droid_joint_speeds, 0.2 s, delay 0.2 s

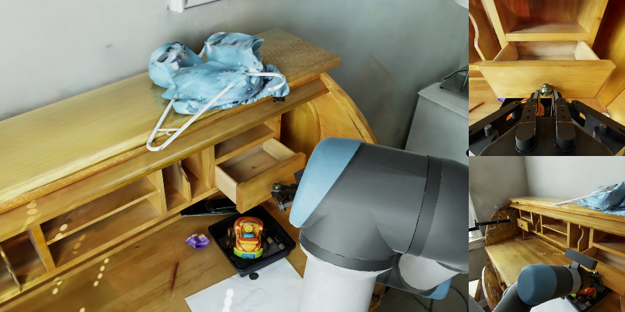R joints -219 -65 124 -192 -43 -39, 638 -115 29, 82 28 -50, 32 -95 0, 21. Camera -105 258 798, 74 -25 -62, -33 -95 0

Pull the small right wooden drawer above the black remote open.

[-0.01, 0.00, 0.02, -0.03, 0.02, -0.01, 0.40]
